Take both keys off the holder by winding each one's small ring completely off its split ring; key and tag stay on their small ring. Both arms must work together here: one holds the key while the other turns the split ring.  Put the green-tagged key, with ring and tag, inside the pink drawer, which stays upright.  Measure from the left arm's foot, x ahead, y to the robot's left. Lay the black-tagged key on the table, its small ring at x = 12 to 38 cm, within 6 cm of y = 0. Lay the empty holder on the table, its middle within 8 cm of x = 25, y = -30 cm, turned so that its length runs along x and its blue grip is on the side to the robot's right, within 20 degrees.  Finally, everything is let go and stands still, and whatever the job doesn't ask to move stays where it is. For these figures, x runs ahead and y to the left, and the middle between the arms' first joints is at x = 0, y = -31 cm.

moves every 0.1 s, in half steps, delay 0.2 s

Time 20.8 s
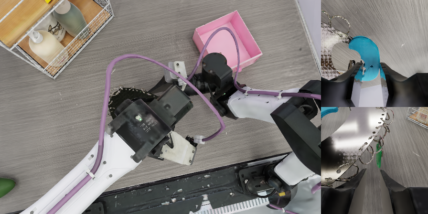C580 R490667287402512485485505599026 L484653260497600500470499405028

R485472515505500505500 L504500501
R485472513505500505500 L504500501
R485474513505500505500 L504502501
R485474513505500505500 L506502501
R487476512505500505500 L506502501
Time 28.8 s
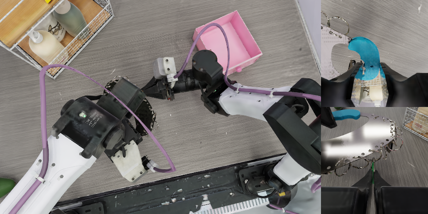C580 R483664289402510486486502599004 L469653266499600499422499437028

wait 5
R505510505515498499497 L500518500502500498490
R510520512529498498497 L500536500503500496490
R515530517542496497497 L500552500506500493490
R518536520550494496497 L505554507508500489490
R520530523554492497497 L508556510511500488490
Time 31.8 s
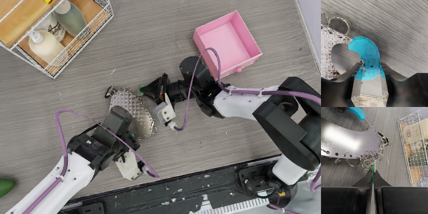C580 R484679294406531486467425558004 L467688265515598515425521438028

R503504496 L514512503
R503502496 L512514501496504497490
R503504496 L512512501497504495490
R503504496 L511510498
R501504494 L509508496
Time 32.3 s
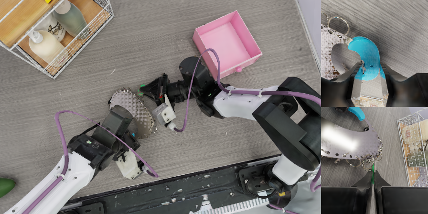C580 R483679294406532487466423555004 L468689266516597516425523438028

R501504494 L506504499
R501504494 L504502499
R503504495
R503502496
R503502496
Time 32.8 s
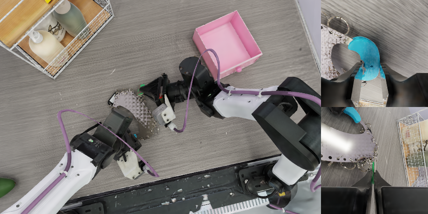C580 R483679294406532487466423554004 L469690266518597514425523438028

R503502496
R503502496
R503502496
hold
hold
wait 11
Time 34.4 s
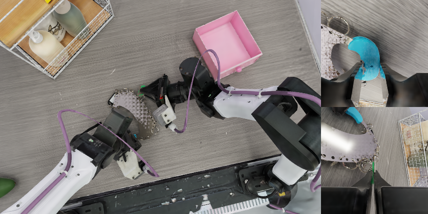C580 R484680293406532486466423554004 L469690266518597514425523438028

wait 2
R498490500 L500498500500500500515
R496482499 L500498500500500500515
R496476497 L500498500500500500514
R494472499
R494466501 L497488495489496506500
R491460502 L495476493479492510500
R491458504505500505497 L492452490473488513500
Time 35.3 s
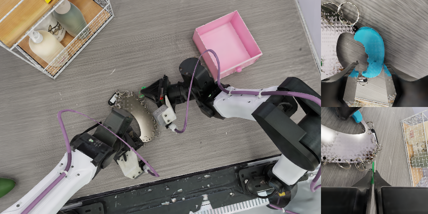C580 R484681293407533485464425556004 L469690266518597515425523439042

R491460504505500505497 L484442480464484517500
R491454504514498509497 L471444461455480521500
R491446506525496516497 L466448450450480524500
R492434507535492520497 L461458441452470512500
R494424507542490523497 L462464437455462499500
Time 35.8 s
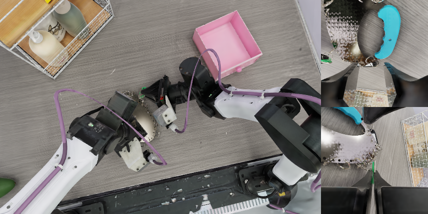C580 R485680292407534485464425556004 L472677271515598509426517435042

R496412509548490526497 L467464436460456487500
R497402514551492529497 L477454442465452480500
R501398515553492532497 L489440447473452474500
R501398516553492532497 L496436450475452472500
R503400517553492532497 L496440450476452470500
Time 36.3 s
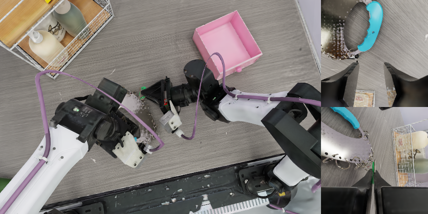C580 R485674290406529484467415542004 L466669266516599495441506419042

R505404517553492530497 L498446451474452470500
R505408515551494529497 L502454453474452470500
R506412511548496526497 L505458456474452468500
R508414512546498526497 L510466463474452468500
R510414510546500526497 L511472468474452466500
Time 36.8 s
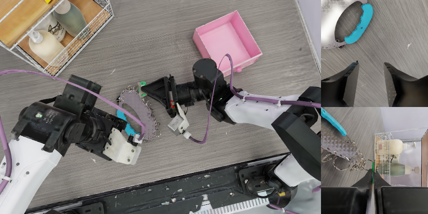C580 R486665291404521483476405521004 L463659262533594495466507406042

R512414513546500526497 L514482472481452465500
R512414511546500526497 L517490477487454465500
R510418512544500526497 L522500482491456465500
R510422510544502526497 L528502494495456464500
R508430510544502526497 L533504507498456463500
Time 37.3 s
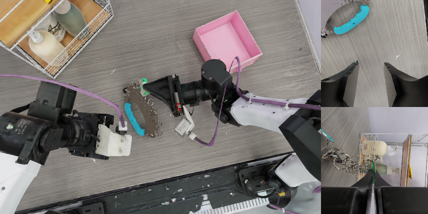C580 R488658290403514483485401505004 L463655259548588501493505400042

R506436509544502526497 L536504514498456463500
R504442511539502520497 L540502523500456461500
R503452515529504516497 L543502529502454462500
R503464515522506513497 L546506536502454462500
R501468515516506510496 L549506541504456462500
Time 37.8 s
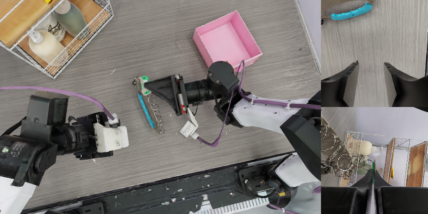C580 R489652290402508482494401489004 L466656261559579517518508402042

R501472515514506509496 L553508548504456462500
R501474515515506507497 L557510549506458462500
R501474515513506507497 L556512553507458465500
R499480512509506506497 L550510555509460467500
R499482512507506504497 L542506552510466471500
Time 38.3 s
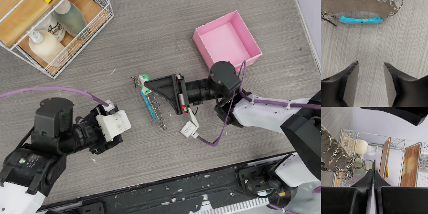C580 R489650290402506482497401484004 L472660267564568535544505410042

R498486510504504503497 L537504549507470475500
R499490506 L531510539504476480500
R499490504 L526514530503480484500
R499490504 L524516523501484486500
R498490502 L520516521501486488500
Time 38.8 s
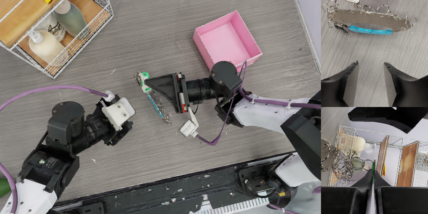C580 R489649291401505484498402481004 L477662274565558549559503419042

R498490502 L521516519501488488500
R498492502 L521516517500488490500
R498494502 L520516510500490490500
L515512507500492492500
L512512502499496494500
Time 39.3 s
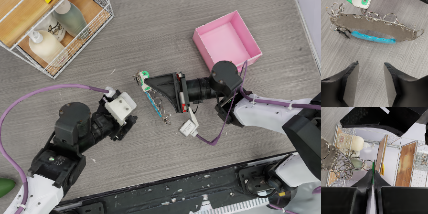C580 R489648291401505484499402480004 L480663278563553556566502425042

R500504500 L508512500
R500504500 L509512498
R500504500 L509514496
R500504498 L507514495
R500504500 L507508497
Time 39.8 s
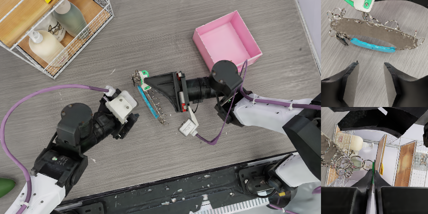C580 R489648291401504484499402480004 L481664279563551558567501426042

hold
hold
hold
hold
hold
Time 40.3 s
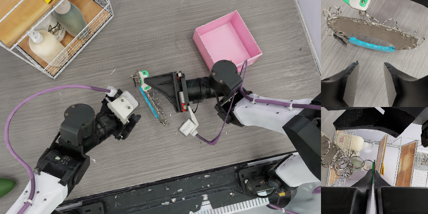C580 R489648291401505484498402481004 L482665279564551558567499426042

hold
hold
hold
hold
hold
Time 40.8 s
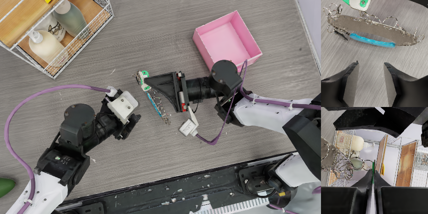C580 R489648291401505484498402481004 L482665279564551558568499426042

hold
hold
hold
hold
hold
